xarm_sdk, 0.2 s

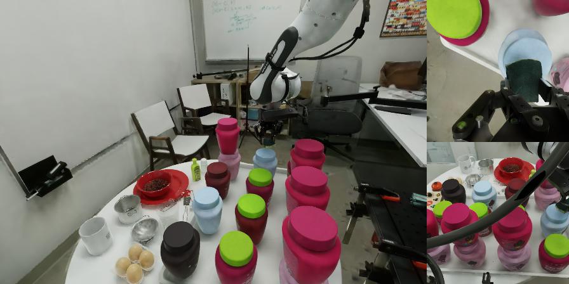R 484 -378 194, 0 0 -100, 89 45 0, 41. Camera 444 474 638, 29 -84 -46, -95 -30 -6
arm.set_servo_cartesian([484.1, -377.7, 193.9, 179.9, -0.2, 116.6])
arm.set_gripper_position(421)

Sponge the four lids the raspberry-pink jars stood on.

arm.set_servo_cartesian([486.0, -365.1, 196.8, 179.8, -0.2, 116.6])
arm.set_gripper_position(21)
